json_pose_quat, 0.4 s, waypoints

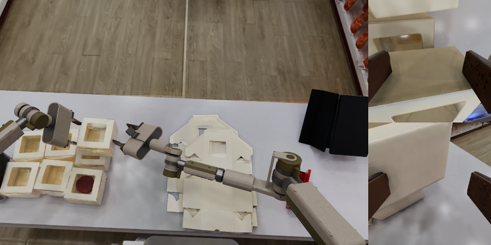R 541 281 162, 42 76 -50, 86 -51 -5, 84. L 527 462 177, 20 -25 -95, 98 -1 21, 78. Camera 17 19 1284, 47 1 -88, 5 -100 2
{"right": {"position": [0.541, 0.281, 0.162], "rotation": [0.267, -0.759, -0.417, -0.423], "gripper": 0.084}, "left": {"position": [0.527, 0.462, 0.177], "rotation": [0.161, 0.711, 0.684, -0.017], "gripper": 0.078}}

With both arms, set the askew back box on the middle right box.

{"right": {"position": [0.526, 0.301, 0.163], "rotation": [0.279, -0.751, -0.421, -0.425]}, "left": {"position": [0.510, 0.480, 0.177], "rotation": [0.164, 0.706, 0.689, -0.016], "gripper": 0.076}}
